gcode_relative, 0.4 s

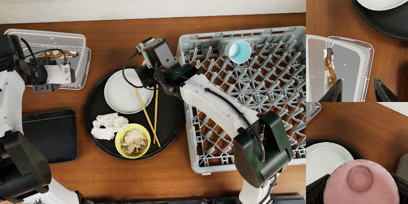R 446 24 156, 60 27 -75, 48 -88 7, 75. L 422 325 163, 43 -26 -86, -90 -5 -43, 41. Camera 32 28 894, 36 -1 -93, -4 -100 -1

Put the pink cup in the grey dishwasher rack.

T1 G91 G1 X6.6 Y-33.0 Z10.4 A1.6 B-3.6 C-4.1 S69.9
T2 G91 G1 X-35.3 Y-28.7 Z-7.1 A-3.1 B1.9 C-0.9 S41.6
